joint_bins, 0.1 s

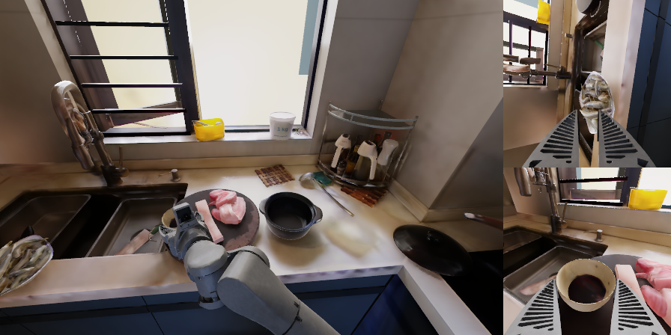R joints -41 -1 -55 -114 28 -51 -39, 499 245 77, 76 47 -45, 53 -85 1, 102. L joints 126 22 -67 -105 22 -39 -14, 247 646 132, 88 10 -46, -44 -14 -89, 33. Base. Camera 46 23 580, 84 -1 -54, 0 -100 1

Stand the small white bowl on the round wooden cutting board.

128 127 128 129 128 130 129 204 128 128 128 128 128 128 128 75 128 128 128
